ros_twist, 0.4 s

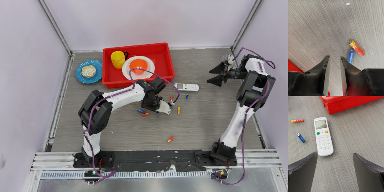R 426 -330 118, 31 92 -24, 95 -32 -1, 65. L 278 20 55, 10 -21 -97, -90 40 -17, 20. Camera -176 18 947, 50 3 -86, -1 -100 -4

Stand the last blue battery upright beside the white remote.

right_twist: {linear: {x: 0.000, y: 0.000, z: 0.000}, angular: {x: 0.00, y: 0.00, z: 0.00}}
right_gripper: {position: 0.066}
left_twist: {linear: {x: -0.006, y: 0.032, z: -0.004}, angular: {x: 0.21, y: 0.05, z: -0.18}}
left_gripper: {position: 0.020}
